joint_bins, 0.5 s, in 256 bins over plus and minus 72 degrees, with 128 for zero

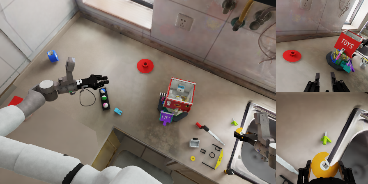R joints 88 72 -99 -92 74 48 13, 514 -347 84, 45 22 -87, 48 -88 2, 62. L joints -46 107 80 -103 -101 -12 -50, 400 369 208, 69 -70 -17, -62 -70 35, 24. Camera 99 26 1024, 36 19 -91, 47 -88 0

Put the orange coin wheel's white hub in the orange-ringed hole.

128 148 123 98 89 86 138 73 128 128 128 128 128 128 128 90
